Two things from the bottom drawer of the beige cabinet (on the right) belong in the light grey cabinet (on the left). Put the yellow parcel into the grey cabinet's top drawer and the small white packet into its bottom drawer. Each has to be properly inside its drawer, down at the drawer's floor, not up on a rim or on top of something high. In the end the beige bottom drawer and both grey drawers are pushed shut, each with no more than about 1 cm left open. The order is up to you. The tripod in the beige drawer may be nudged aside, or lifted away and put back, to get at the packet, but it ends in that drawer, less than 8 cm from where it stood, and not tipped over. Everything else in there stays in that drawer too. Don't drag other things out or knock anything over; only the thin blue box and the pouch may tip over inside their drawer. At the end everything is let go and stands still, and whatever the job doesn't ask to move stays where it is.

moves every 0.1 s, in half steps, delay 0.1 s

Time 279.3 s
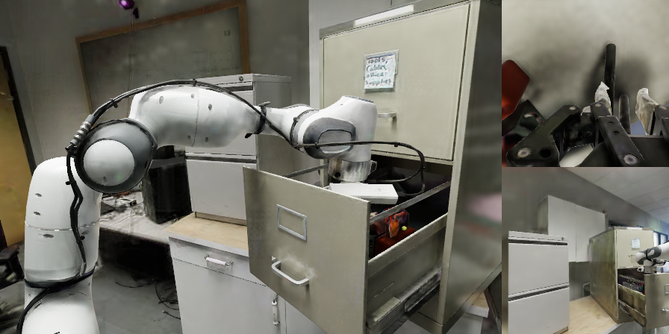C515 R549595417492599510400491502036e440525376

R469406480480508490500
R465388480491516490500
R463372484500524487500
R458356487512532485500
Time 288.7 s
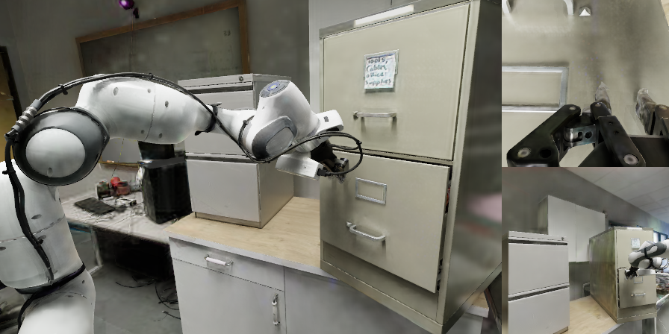C515 R560566450553574542440498580036e421519369

R544504531
R542504531
R540504530
R540504530
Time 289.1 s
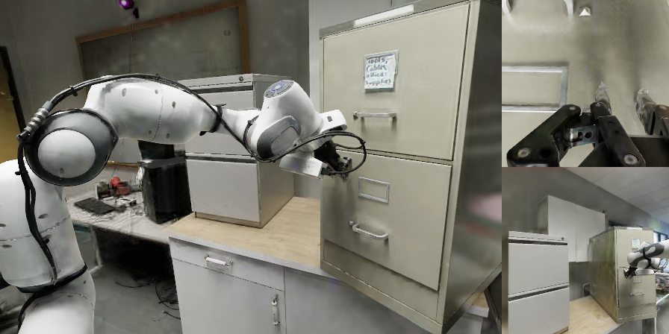C515 R563566452553574542440498580036e424519371

R540504530
R540504530
R535504526
R535504526
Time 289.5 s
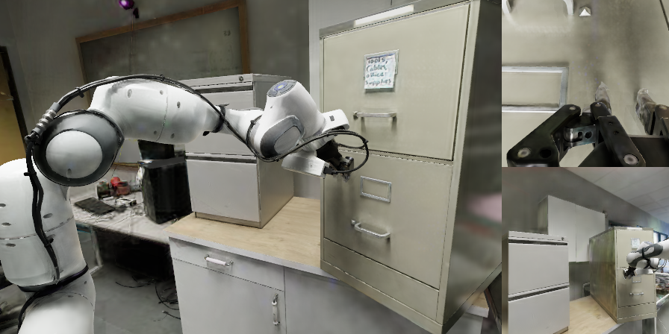C515 R564566453553574542440498580036e426520372

R535504526498498495500
R535504526498498495500
R535504526498498495500
R535504526498498495500
R535504526498498495500
R535504526498498495500
R535504526498498495500
R535504526498498495500
R535504526498498495500
R535504526498498495500
R535504526498498495500
R500500500500500500500
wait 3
R477492483500500500540
R452484467500500500540
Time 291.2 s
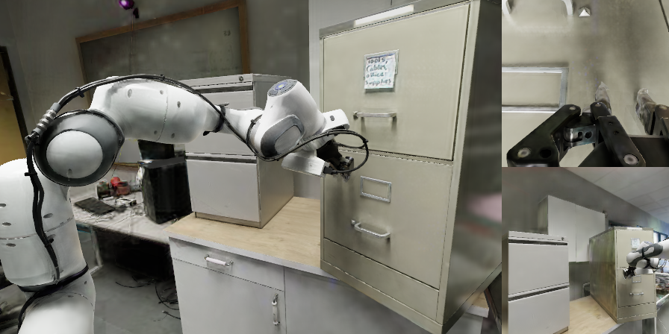C515 R564566453553574542440497580037e425520371

R451486465500500500540
R436484453498500499540
R432488449497498501533
R432492449497498501524
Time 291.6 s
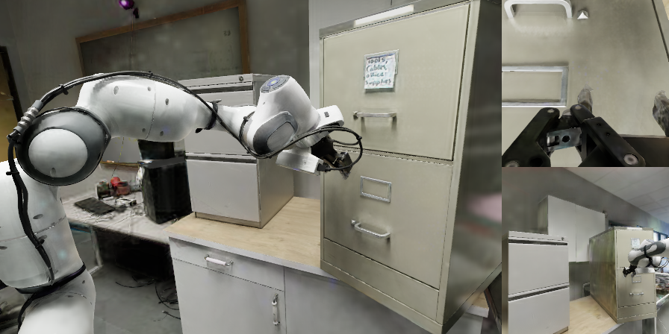C515 R560562450553573542441497580069e421519369

R444498456497498501515
R450502458495496502506
R456504462495496502500
R460504464495496502500
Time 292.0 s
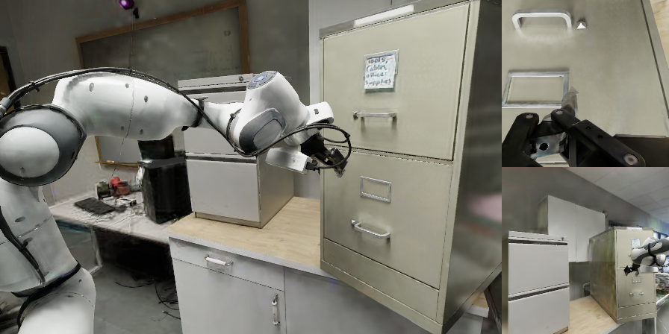C515 R554560446554573543441496581088e414517366

R464504465496496500500
R466504466496496500500
R468504467496496500500
R469504467496496500500
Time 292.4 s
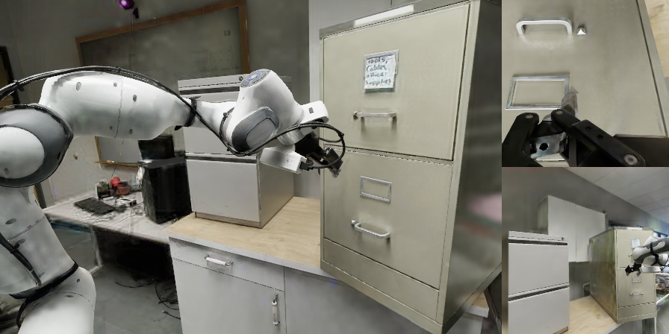C515 R550559444554573542442496581088e410517364

R471504470495496502500
R474506471495494502500
R479508475495494502500
R485508477496496500500
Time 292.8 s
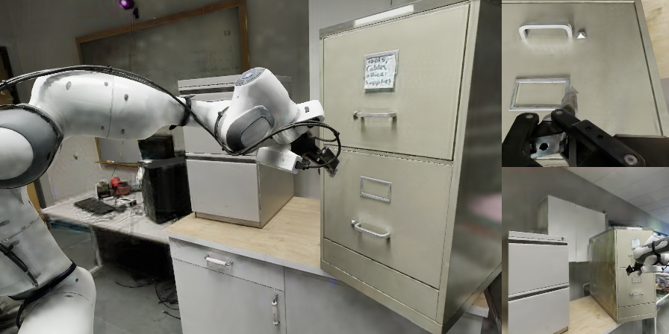C515 R548558442554573542442496581088e408517363

R487510478496496500500
R488510481496496500500
R490508481496496500500
R491506484
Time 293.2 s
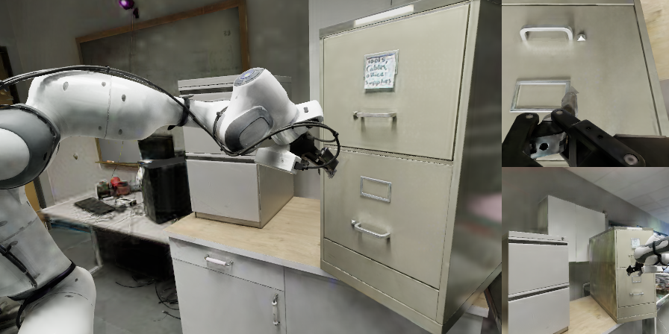C515 R547559441553573542441497581088e407517363

R493502489
R496502494
hold
hold
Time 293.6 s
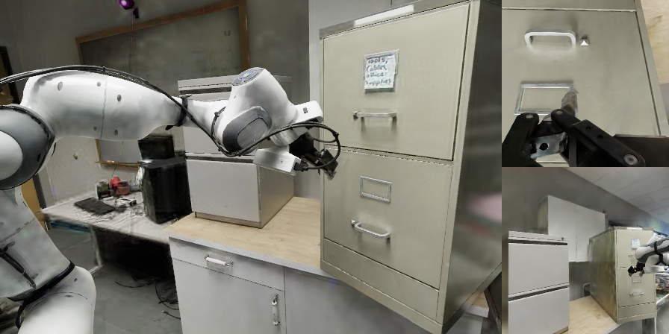C515 R546559439553574542440498580088e405517362

hold
hold
hold
hold
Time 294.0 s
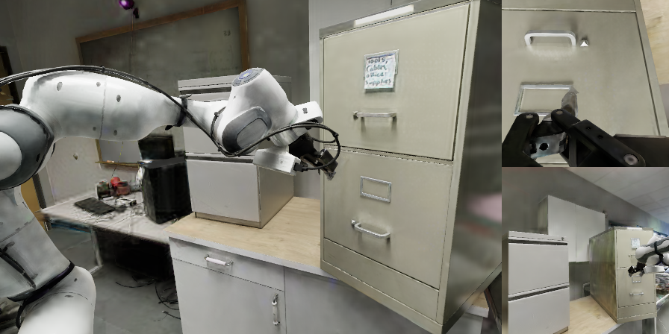C515 R546560439553574542440498580088e405517362

hold
hold
hold
hold
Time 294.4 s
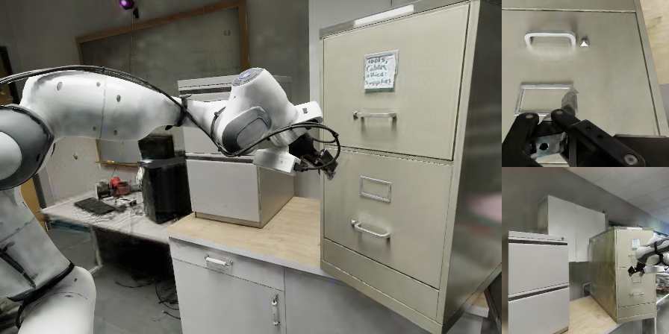C515 R546560439553574542440498580088e405517362

hold
hold
hold
hold
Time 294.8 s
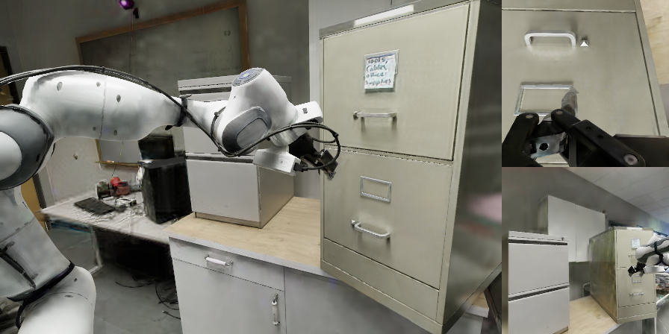C515 R546560439553574542440498580088e405517362

done
